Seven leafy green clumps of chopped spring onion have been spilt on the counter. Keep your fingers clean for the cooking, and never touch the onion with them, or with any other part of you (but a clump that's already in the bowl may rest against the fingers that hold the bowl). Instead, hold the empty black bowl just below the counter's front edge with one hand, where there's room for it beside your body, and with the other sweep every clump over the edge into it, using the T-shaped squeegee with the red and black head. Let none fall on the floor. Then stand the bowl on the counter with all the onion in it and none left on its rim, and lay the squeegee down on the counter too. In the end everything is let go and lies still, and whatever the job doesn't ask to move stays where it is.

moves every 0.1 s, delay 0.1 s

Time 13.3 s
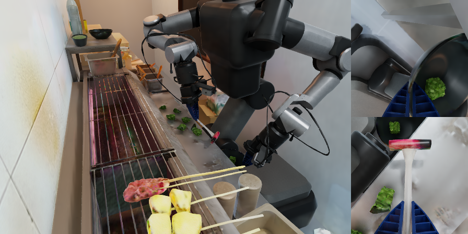C528 R516619467523596483442500419010e474535534 L573663438458589517417455533003e640550444

R465500559500527499491
R481502564499527498491
R492504567497526497491e523501592
R510509569494523494491e539500597
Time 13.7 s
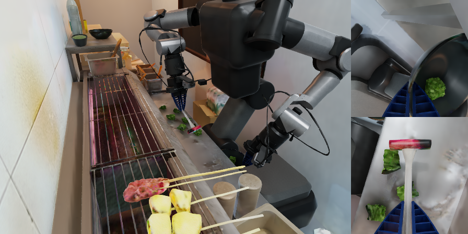C528 R506619491515595472416498446010e476531568 L573663438458589517417455533003e640550444

R519512566491521493491
R525512555493516493491
R525512546495513494491
R516507524497507497491
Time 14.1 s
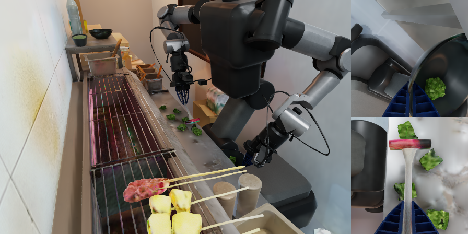C528 R512623511513589456405498468010e491527595 L573663438458589517417455533003e640550444

R509504513501503498491
R503500501
hold
hold
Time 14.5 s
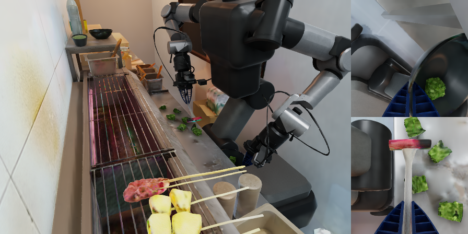C528 R515624514513589456405500470010e495526599 L573663438458589517417455533003e640550444

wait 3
R501508499501499500491
R503516498501498499491
R503520499
R501519500
R503514495
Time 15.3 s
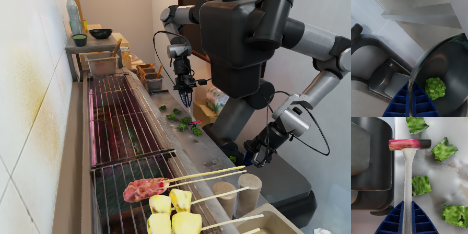C528 R515630513514589457405500469010e494531597 L573663438458589517417455533003e640550444

R505509491
R507505483
R507502478
R508502467497497499491e497531483
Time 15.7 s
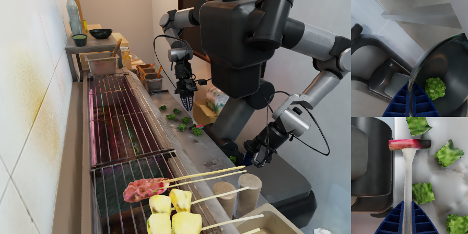C528 R517633508515590458405501469010e493539593 L573663438458589517417455533003e640550444

R507504460495495499491e496532479
R508504458496496499491
R510502459498496499491
R505500466498494500491
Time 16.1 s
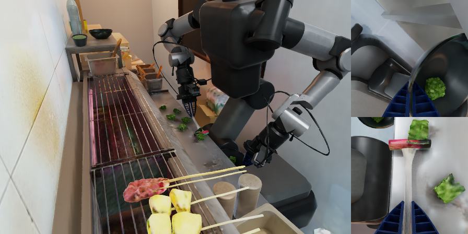C528 R521634492519587455407501463010e490550584 L573663438458589517417455533003e640550444

R500500474499493500491
R497501487500496501491e496507487
R498500495e501505496
hold
